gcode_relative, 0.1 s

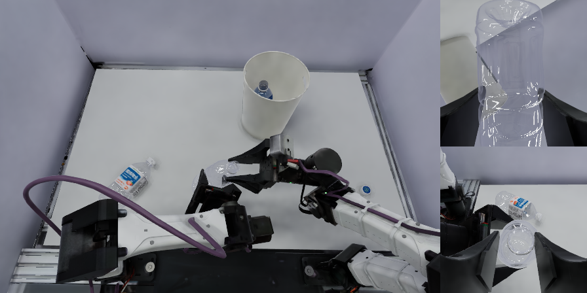R 205 0 245, 6 99 10, 100 -7 5, 43. L 212 49 159, 77 28 -57, 3 88 47, 61. Camera -27 29 799, 47 0 -88, 2 -100 1

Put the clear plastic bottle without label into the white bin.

T1 G91 G1 X-0.7 Y0.3 Z0.0 A0.0 B0.0 C0.2 S0.0
T2 G91 G1 X0.0 Y0.0 Z0.0 A0.0 B0.0 C0.0 S21.2
